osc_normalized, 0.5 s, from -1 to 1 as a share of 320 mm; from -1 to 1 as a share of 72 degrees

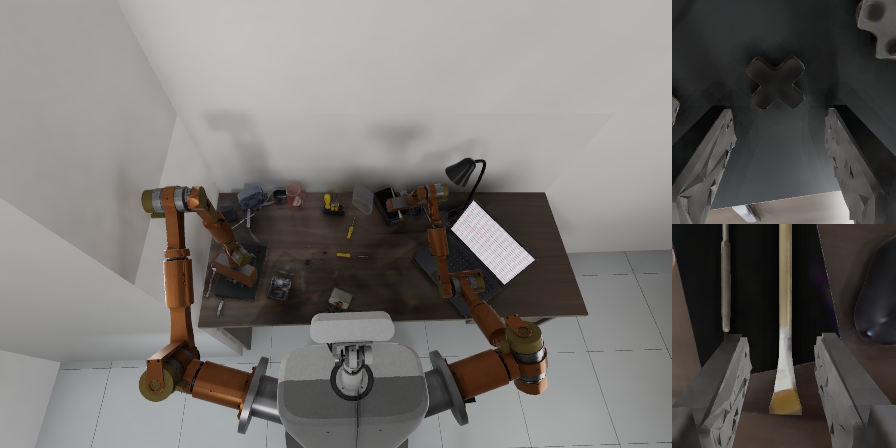R 681 -262 125, 37 6 -93, 17 -98 1, 22. L 397 407 54, -14 12 -98, -43 -90 -5, 31. Camera -98 27 1446, 47 -1 -88, -4 -100 -1

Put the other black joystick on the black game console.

[0.000, 0.000, 0.000, 0.000, 0.000, 0.000, 0.47, 0.008, -0.002, 0.094, 0.000, 0.000, 0.000, 0.27]
